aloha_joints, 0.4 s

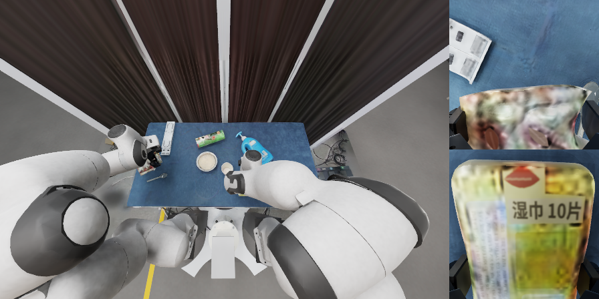R joints 66 7 -34 -164 27 157 -43, 256 -110 20, -21 -1 -98, 6 -100 -1, 74. L joints -10 -5 37 -155 6 151 37, 366 424 114, 0 0 -100, -87 -49 1, 80. Camera 121 -1 898, 38 3 -93, 4 -100 -1
[-0.180, -0.080, 0.644, -2.704, 0.105, 2.634, 0.643, 0.94, 1.148, 0.125, -0.596, -2.867, 0.467, 2.744, -0.757, 0.87]

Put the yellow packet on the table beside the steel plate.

[-0.179, -0.133, 0.607, -2.736, 0.156, 2.622, 0.643, 0.94, 1.158, 0.086, -0.634, -2.873, 0.386, 2.726, -0.705, 1.00]
